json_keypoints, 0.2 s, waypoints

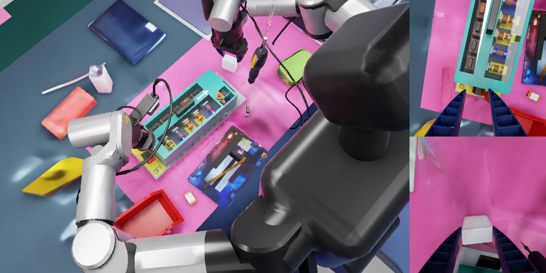R 458 -247 62, -4 -14 -99, -95 -29 8, 50. L 425 164 170, 6 -34 -94, -98 -21 1, 36. Camera 62 298 1150, 23 -24 -94, -73 -69 0
{"right": {"points": [462.9, -231.0, 180.4, 490.8, -237.3, 58.8, 424.4, -257.7, 64.6]}, "left": {"points": [417.1, 204.9, 282.1, 397.4, 158.5, 169.7, 452.0, 169.9, 169.3]}}

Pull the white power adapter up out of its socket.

{"right": {"points": [462.9, -231.0, 180.5, 474.0, -242.5, 60.3, 441.2, -252.5, 63.2]}, "left": {"points": [418.4, 205.1, 283.0, 399.1, 158.7, 170.5, 453.9, 170.1, 170.4]}}
